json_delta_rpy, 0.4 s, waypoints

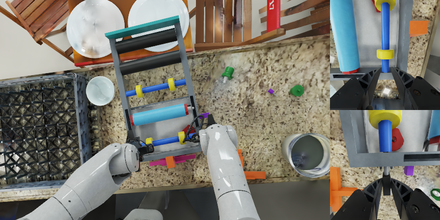R 388 -282 92, 0 -1 -100, 98 20 0, 16. L 326 10 136, 0 -1 -100, -98 -21 0, 37. Camera 476 -204 1101, 0 12 -99, 1 -99 -12

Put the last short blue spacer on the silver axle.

{"right": {"position": {"x": -3.4, "y": 21.6, "z": 0.8}, "rotation": {"roll": 0.8, "pitch": -0.1, "yaw": 0.5}, "grip": 0.00}, "left": {"position": {"x": 0.1, "y": 0.2, "z": 0.1}, "rotation": {"roll": 0.1, "pitch": 0.0, "yaw": 0.1}, "grip": 0.42}}
